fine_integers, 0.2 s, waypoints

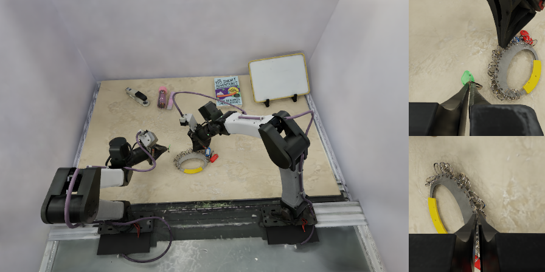R 293 44 47, -2 70 -71, 92 -26 -28, 2. L 279 168 83, 56 -79 -25, -82 -57 0, 2. Camera -149 13 879, 52 -2 -86, -4 -100 -1
29297,4423,4724,-20127,-13611,-5364,198,27888,16813,8293,18758,-9752,14567,186

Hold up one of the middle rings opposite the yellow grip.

29186,4539,4756,-19963,-13672,-5299,0,27877,16819,8270,18773,-9742,14539,0
